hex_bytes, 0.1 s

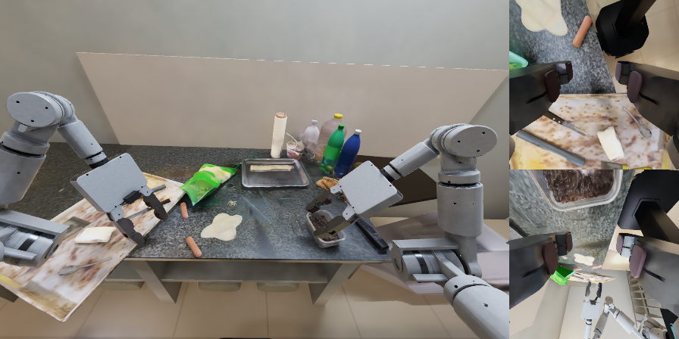R 250 551 417, -58 82 1, 0 1 -100, 100. L -364 578 388, 28 95 -10, -37 1 -93, 102. Base. Camera 691, 2 60 80, 100 -4 0

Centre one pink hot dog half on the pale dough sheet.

8008008008008008000058BF7B388C7C37CA8CA02A800800800
